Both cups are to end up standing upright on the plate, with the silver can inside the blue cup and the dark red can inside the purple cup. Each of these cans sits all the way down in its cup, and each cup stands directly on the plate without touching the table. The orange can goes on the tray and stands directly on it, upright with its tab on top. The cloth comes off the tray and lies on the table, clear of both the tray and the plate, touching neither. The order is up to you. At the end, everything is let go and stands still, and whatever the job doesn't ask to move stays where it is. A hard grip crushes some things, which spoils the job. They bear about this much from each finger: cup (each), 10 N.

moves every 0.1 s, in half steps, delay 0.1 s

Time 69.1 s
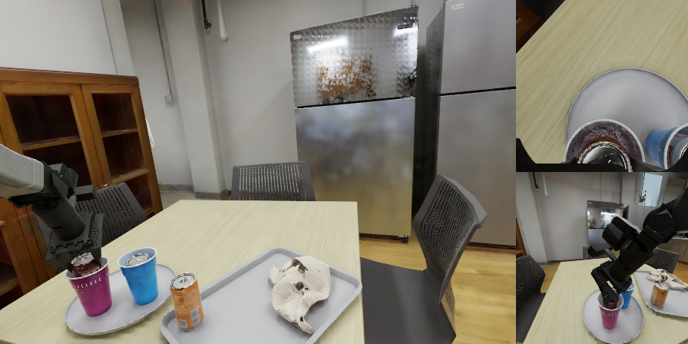C514 R385583395484582555596500527060

R499526506494500499500
R502516493494500499500
R506496481497500500500
R508452474507500502500
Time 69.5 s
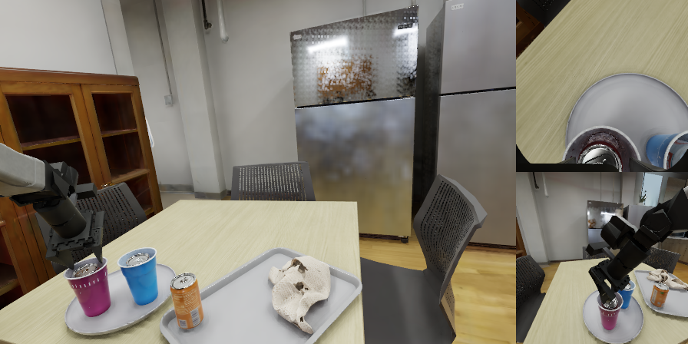C514 R384583397484581556596500527060

R510418463515500504500
R511388457521500505500
R511374460525500507500
R510398463519500506514
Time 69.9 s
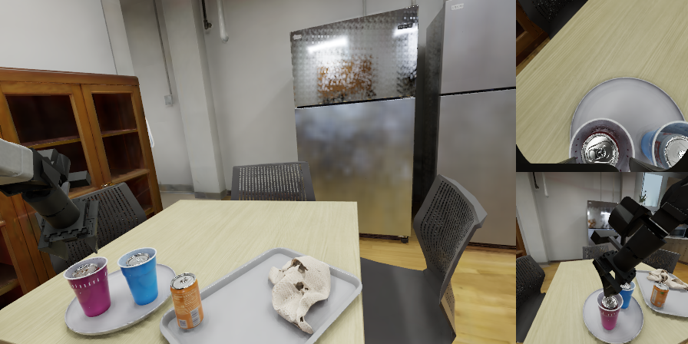C514 R385571394483576562596500527060

R511432460512500503514
R510474466503500500506
R509500471
R508510477
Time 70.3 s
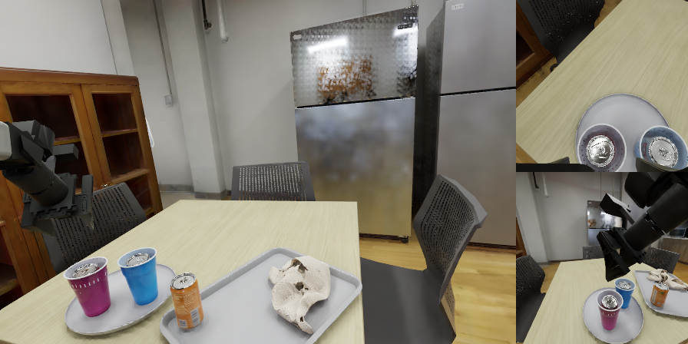C514 R386558392481569570596500527074

R506510478
R506508478
R505502484
R503494490
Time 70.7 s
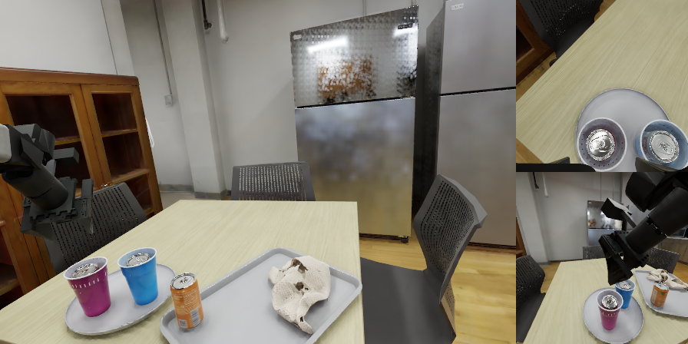C514 R386560390481571568596500527074

R502492496
R502496499
hold
R500504500
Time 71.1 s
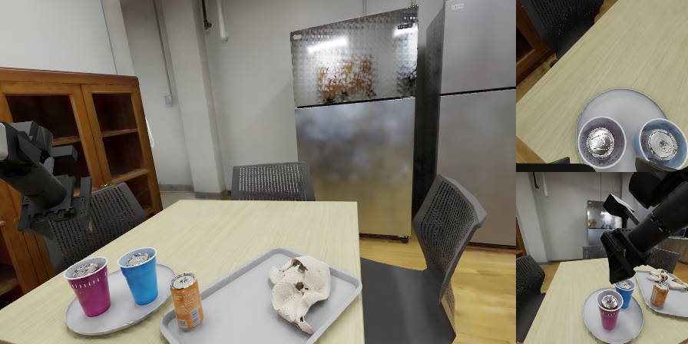C514 R386559390481570569596500527074

R500504500
R500504500
R500504500
R500504500
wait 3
R510506503497502500500
R533512511496504498500
R567522521495508496500
R614532534494514495500
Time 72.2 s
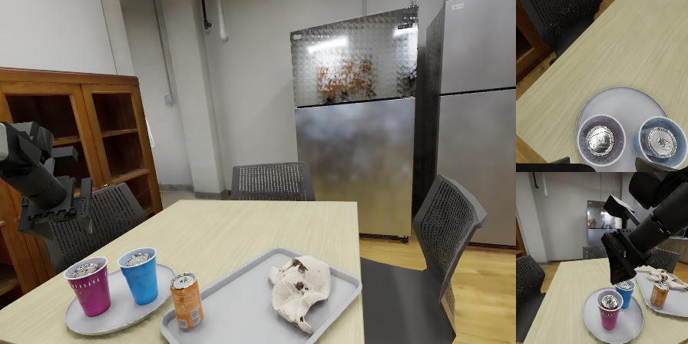C514 R388559389482571568597500526074

R656548537491516494500
R681562534488516494500
R700566523486514495500
R715564509488514497500
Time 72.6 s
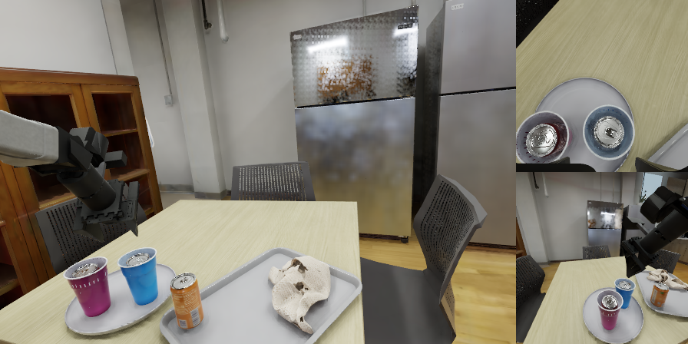C514 R415567393494576565599498511074

R726560494492514499500
R730556476494514499500
R726554457497512502500
R714554441500510503500
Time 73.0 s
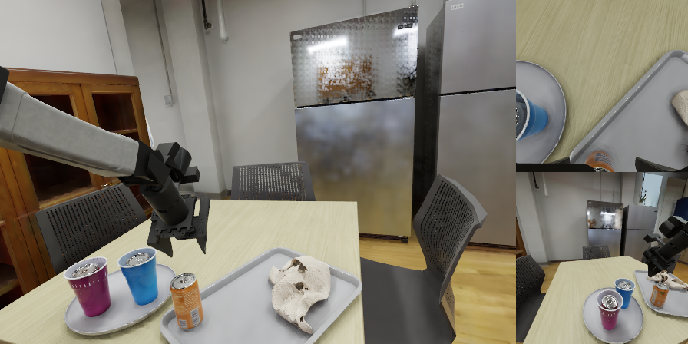C514 R455579387505581558600498494074

R697552428501508502500
R674548420502508503500
R651542425504506502500
R625534434506502501500
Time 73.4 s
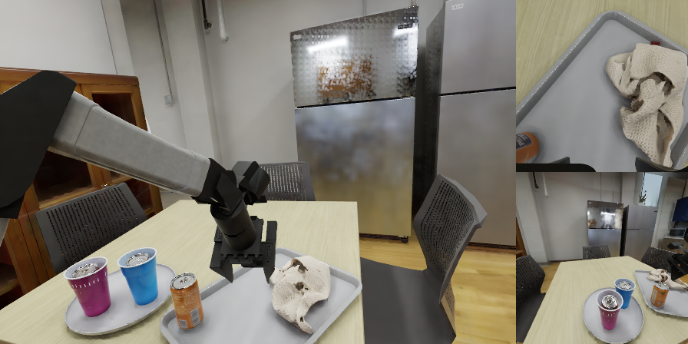C514 R487588370510584554598500481074

R594526449507500500500
R562516472507496500500
R533506498507494500500
R519502513507492500500
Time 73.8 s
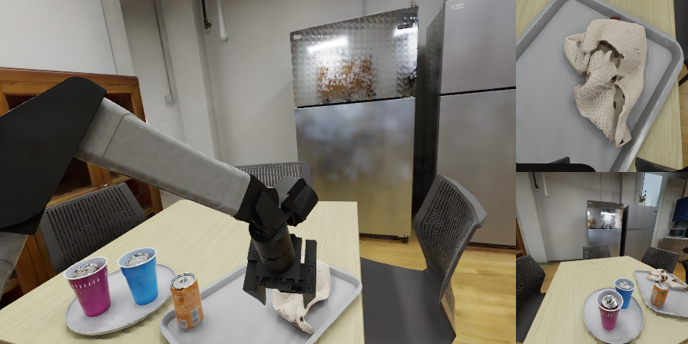C514 R501592359512584553597501476074

R516500518506492498500
R516502515506494498500
R515502514504496499500
R515504514504496499500
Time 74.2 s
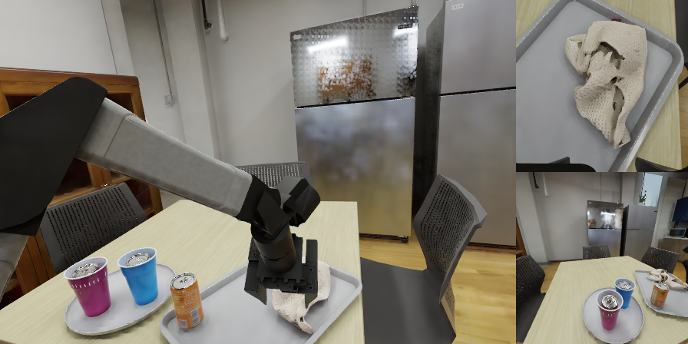C514 R501592360511583555597502478074

R513502511
R509500506
R508498501
R507498500
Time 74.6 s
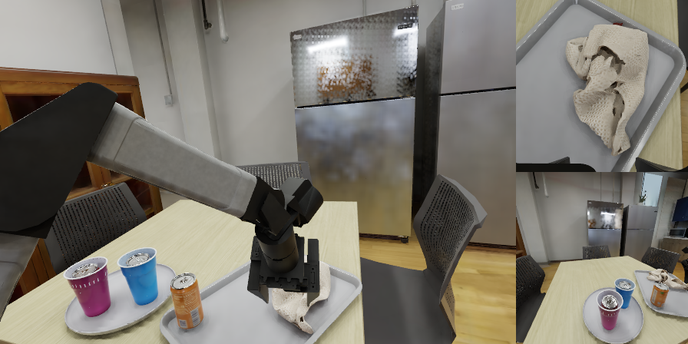C514 R502593361510582556598502479074

R504500499
hold
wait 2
R506518515
R510538527
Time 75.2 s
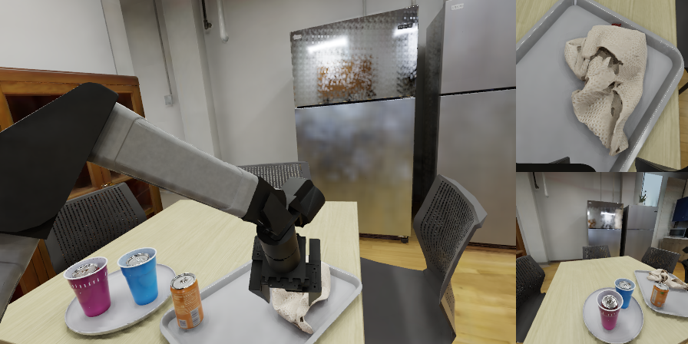C514 R503593361510582556598502479074

R511560539
R505570544
R501566546
R500556547
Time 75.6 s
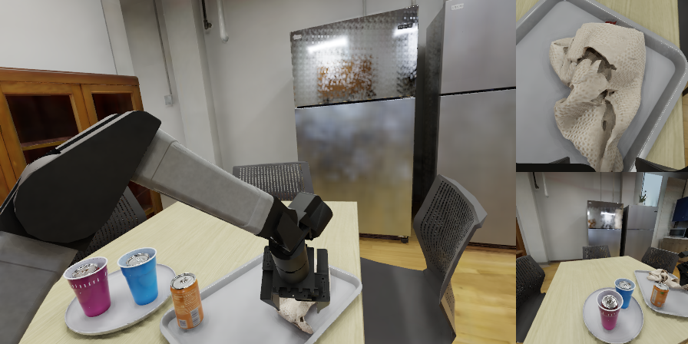C514 R507603366511582557598501480074

R498532534
R497512520
R497500510
R499496508
